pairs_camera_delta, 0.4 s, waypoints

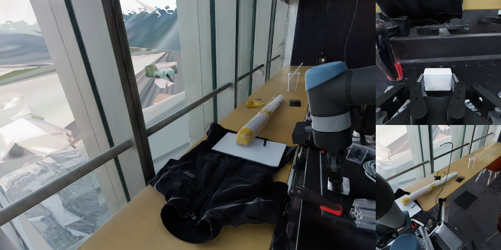R 396 146 487, 31 92 25, 58 -39 72, 47. Camera 510, -9 -90 -42

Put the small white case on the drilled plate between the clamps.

position x=+0 y=+1 z=+0 rotation rx=+0.4 ry=+0.3 rz=+0.1 grip=+16
